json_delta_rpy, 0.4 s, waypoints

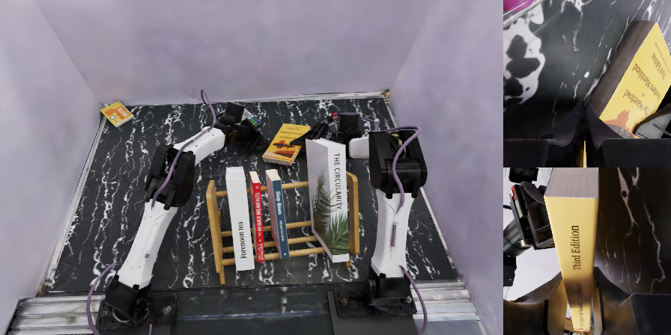R 497 -157 41, 47 80 -37, -21 -30 -93, 19. L 531 -67 11, 39 -67 -64, 30 -56 77, 0. Camera -119 4 830, 56 -1 -83, -4 -100 -2

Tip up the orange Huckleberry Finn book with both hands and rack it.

{"right": {"position": {"x": 3.4, "y": 2.2, "z": 15.9}, "rotation": {"roll": -0.3, "pitch": -0.9, "yaw": -0.8}, "grip": 0.09}, "left": {"position": {"x": -17.7, "y": -20.9, "z": -11.9}, "rotation": {"roll": 0.2, "pitch": 1.1, "yaw": -1.9}}}
